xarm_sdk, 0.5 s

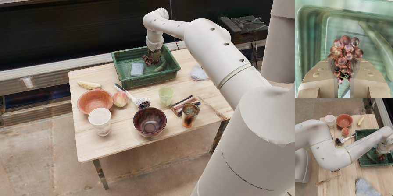R 841 -92 40, 19 0 -98, -98 -11 -19, 52. Camera -108 255 754, 65 -22 -72, -31 -95 0
arm.set_servo_cartesian([841.0, -92.4, 40.4, -169.0, -1.0, -83.8])
arm.set_gripper_position(270)

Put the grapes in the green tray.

arm.set_servo_cartesian([841.9, -91.0, 40.6, -168.9, -1.3, -83.7])
arm.set_gripper_position(381)
